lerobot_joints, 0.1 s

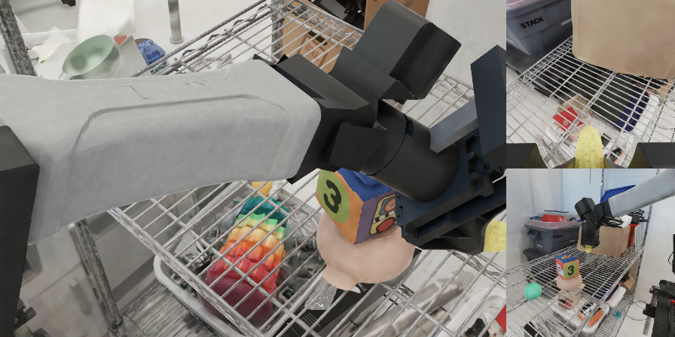R joints -6 140 116 -17 36 32, 602 -144 156, 54 -65 -54, -79 -60 -7, 28. Camera 235 -228 605, 47 47 -75, 71 -71 0
{"j1.pos": -5.9, "j2.pos": 139.6, "j3.pos": 115.7, "j4.pos": -17.4, "j5.pos": 36.1, "j6.pos": 32.4, "grip.pos": 38}

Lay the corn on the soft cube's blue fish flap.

{"j1.pos": -2.8, "j2.pos": 135.6, "j3.pos": 115.7, "j4.pos": -17.6, "j5.pos": 33.1, "j6.pos": 28.3, "grip.pos": 31}
